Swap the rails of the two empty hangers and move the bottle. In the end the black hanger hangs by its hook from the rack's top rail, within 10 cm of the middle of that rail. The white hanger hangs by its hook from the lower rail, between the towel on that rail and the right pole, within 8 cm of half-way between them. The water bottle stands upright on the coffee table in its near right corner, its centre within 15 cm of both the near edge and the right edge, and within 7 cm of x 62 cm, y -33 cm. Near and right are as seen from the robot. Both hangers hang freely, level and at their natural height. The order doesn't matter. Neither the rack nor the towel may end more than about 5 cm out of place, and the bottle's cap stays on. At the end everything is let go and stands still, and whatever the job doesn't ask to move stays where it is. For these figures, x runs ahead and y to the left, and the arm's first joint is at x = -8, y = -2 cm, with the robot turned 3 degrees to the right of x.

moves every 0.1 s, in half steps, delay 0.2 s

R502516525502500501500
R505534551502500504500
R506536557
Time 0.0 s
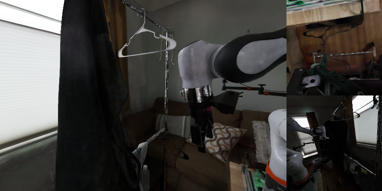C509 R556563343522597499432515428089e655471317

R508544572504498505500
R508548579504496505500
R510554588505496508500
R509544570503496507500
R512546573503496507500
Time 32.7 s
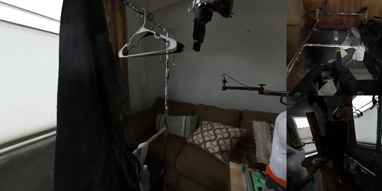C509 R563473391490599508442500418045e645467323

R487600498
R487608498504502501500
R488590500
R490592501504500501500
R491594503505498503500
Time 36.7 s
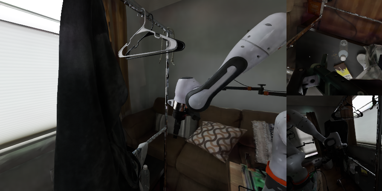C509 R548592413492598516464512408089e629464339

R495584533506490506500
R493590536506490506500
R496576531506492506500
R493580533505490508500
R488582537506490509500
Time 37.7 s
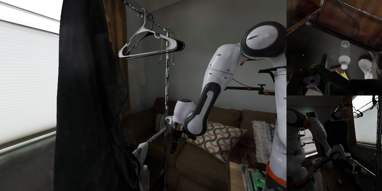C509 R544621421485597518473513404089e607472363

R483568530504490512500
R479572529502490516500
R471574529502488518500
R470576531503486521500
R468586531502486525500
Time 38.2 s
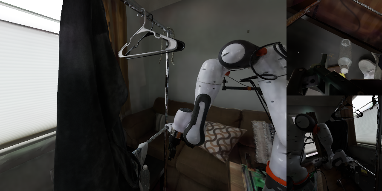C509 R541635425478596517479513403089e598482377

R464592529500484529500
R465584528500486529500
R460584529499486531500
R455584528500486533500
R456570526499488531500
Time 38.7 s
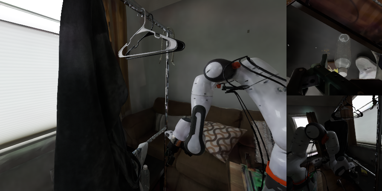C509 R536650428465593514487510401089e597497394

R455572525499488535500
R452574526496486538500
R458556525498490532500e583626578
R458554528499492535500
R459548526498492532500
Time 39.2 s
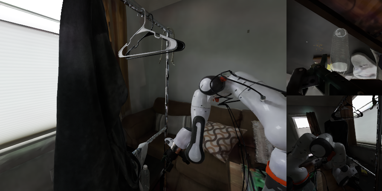C509 R530664430450586506495505400089e604518410

R461540520498492529500
R467538521498494525500
R471534522500496522500
R474528519500498519500
R476522515499498516500
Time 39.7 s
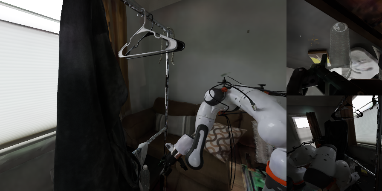C509 R525674432437578500501501400089e619538419

R480512513500498512500
R484506513500498512500
R484504513501498510500
R485504512500498512500
R485508512501498513500
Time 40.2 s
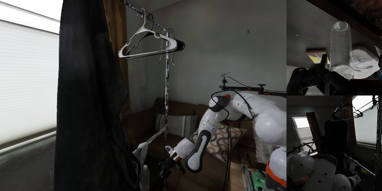C509 R522679433432574498503500400089e628551420

R489504510501500510500
R492500509502500508500
R493494507503500507500
R491488506
R493486507
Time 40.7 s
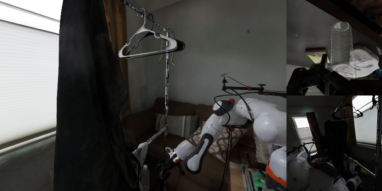C509 R521681433430571497503499400089e635559419

R496484507
R497488505
R501492503
R503496499
R502498497
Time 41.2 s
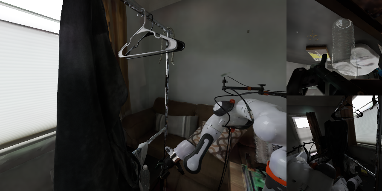C509 R520680434429570497504500400089e635560419

R501498496
R501498496
R501498496
R501498496
R501498496
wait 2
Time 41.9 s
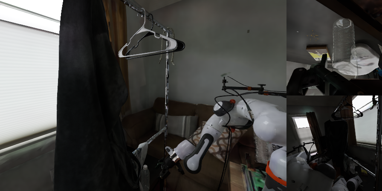C509 R520680434429570497504500400089e636560419

hold
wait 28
R473506501
R444514502
R421520504
R411522509
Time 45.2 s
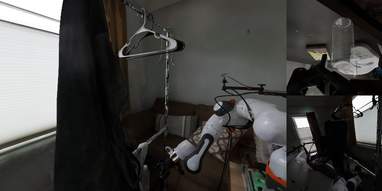C509 R519680434428570497504500400089e635560419

R413524512
R436524513
R451528513494506501500
R461530513494508501500
R465530513494508498500e483542489
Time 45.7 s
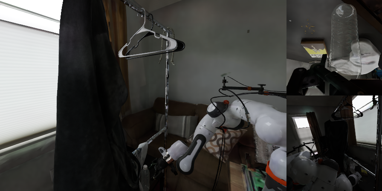C509 R507680433429570497507502400089e624562419

R466528511494506498500
R465526510496504499500
R467524510
R472526510496504499500e486534488
R474526507497504498500e485532490
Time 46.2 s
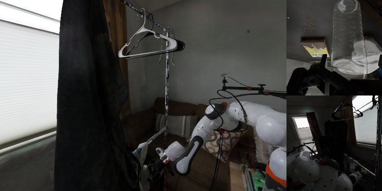C509 R502682433428569497506502400089e621565418

R478526507
R482522505
R490522508494504498500
R495522508494504498500
R496522507494504498500
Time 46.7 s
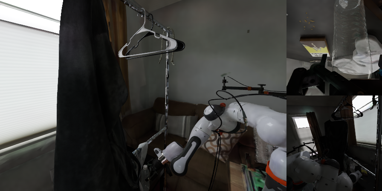C509 R498682434428569498506502400089e619566417

R497520505494504498500
R497516505
R499510504
R499506504
R499500502
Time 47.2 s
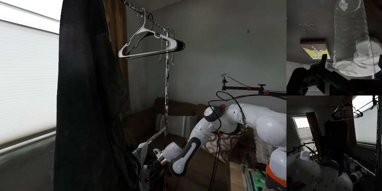C509 R498685434429570497504500400089e619568416

hold
R499496497
R499496497
R501498496
R502498497
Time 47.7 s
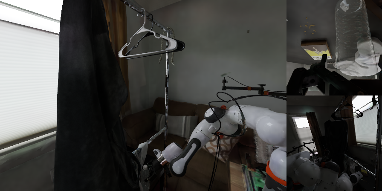C509 R498685435428570497503499400089e620570416

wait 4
R502498497501498498460
R502498497501498498460
R503498499501500498460
R504498501501500498460
R504500501500500500460
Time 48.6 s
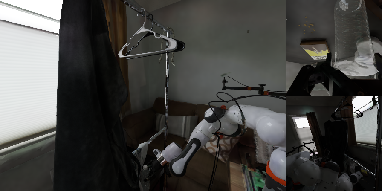C509 R497685434428570497504499400070e619570416

R503500502500500500460
R503500502500502500460
R503500502500502500460
hold
hold
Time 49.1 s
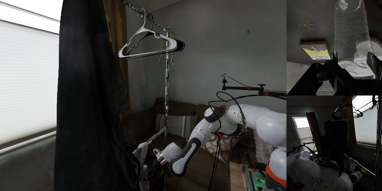C509 R498685434429570497504500400056e619569416

hold
hold
hold
hold
hold
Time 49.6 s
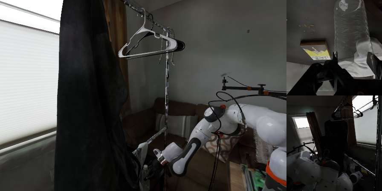C509 R498685434429570497504500400056e619569416

hold
hold
hold
R499478502
R500456500
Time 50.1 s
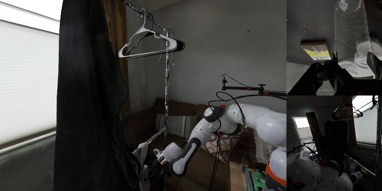C509 R498685434429570497504500400056e618568416

R502440511501504498490
R501426520499510497490
R502434544499520494490
R506446564498530492490
R509460578499538490490
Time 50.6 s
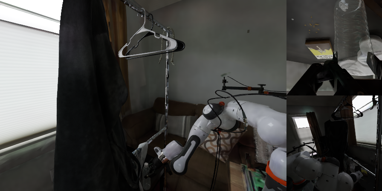C509 R500681437430571500499500400056e615562417

R510470583498544492490
R504476553499532494490
R506484549498534496490
R511492553497538498490
R519498563496544499490
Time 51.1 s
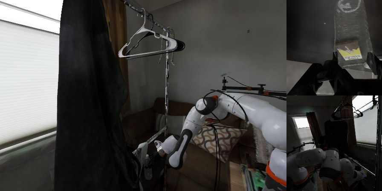C509 R503676454437575517475501403055e602549415

R519502565496548499490
R515504565496550499490
R512508563496550502490
R508510558498548503490
R510516554499548504490
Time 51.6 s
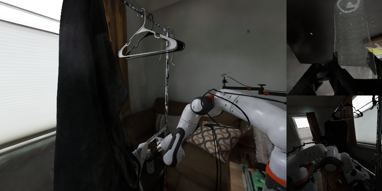C509 R508674469446577536446502416055e591545410

R513522549499548504490
R514528548501546506490
R513534539501544506490
R512542536503540507490
R512550529503538507490
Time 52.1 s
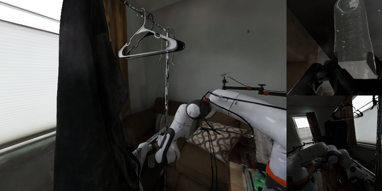C509 R512672482460575553422502438055e580545402

R514556526502534504490
R514558523501530503490
R511562519499526502490
R509564515497522501490
R510566514497520501490
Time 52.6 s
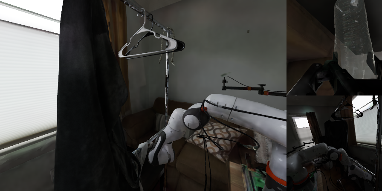C509 R515670490472570566408501460055e570551392

R508570505496514499490
R507576500496508499490
R509588494494502498490
R515594491492500497490
R520596491491500496490
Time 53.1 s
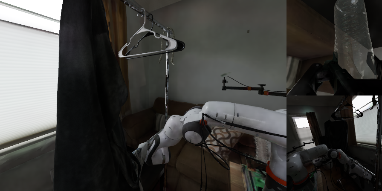C509 R515670494479567571404499472055e564558383

R521594490492498495490
R518592488492498495490
R517592485492496495490
R518592483490496493490
R521586483489496495490
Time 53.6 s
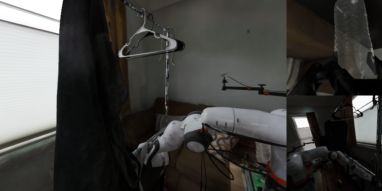C509 R514674496480567572403499474055e564565380

R524580485489496495490
R524576485490498493490
R526572486490498493490e516534505
R526572486490498493490e516532505
R528574483490496493490
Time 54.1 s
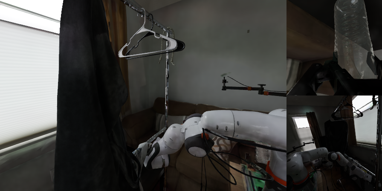C509 R513676495480567572403499474055e565569379

R531568485491496492490
R525548490494498494490
R509524497
R494502501
R494502498
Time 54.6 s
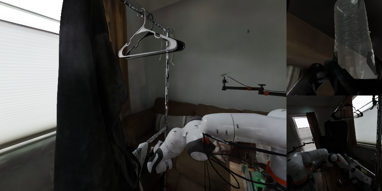C509 R518685493481570569404501473056e566573379

R497502498
R498502496
R499502497
R501502496
R501502496
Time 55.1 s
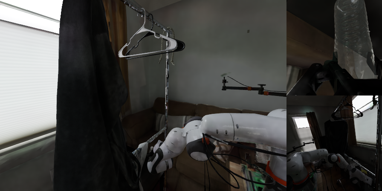C509 R517685494481570569404500473056e566573379

R501502496
R501502496
R501502496
R501502496
R501502496
R501502496
R501502496
R501502496498500499533
R501502496498500499533
R502502497498500499533
R503498499500500500526
R506494506501500498516
R507494507501500498506
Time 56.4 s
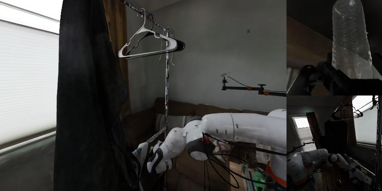C509 R516686493480571568404499473078e566573379

R507494507
R507496504
R506498502
R504500501
hold
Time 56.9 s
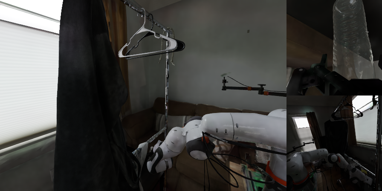C509 R516685493480570568404499473089e566573380

hold
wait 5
R507498471498500499500
R514498445494500498500
R522494419489500498500
R529488404487500498500
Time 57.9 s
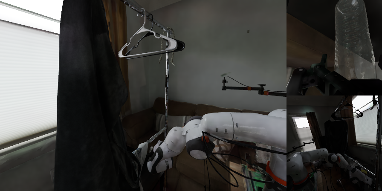C509 R517685492481571568404501472089e566571380

R528482425489500498500
R535466428485500497500
R543452430481500497500
R542452444483500496500
R555430431474498495500e521350533
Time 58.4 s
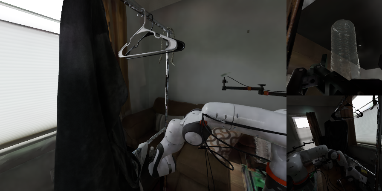C509 R520685478481576562404500471089e564557383

R565412418468496494500
R578398398461496494500
R588388388455498492500
R570412412463500495500
R570404412466498494500
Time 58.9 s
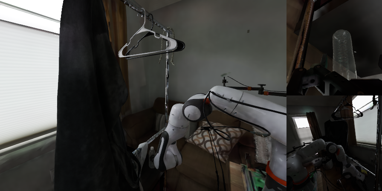C509 R527675465481585549406498466089e568534388

R571402410466494494500
R575392403465492491500
R578378406465492491500
R577364412469492492500
R575356415471492493500
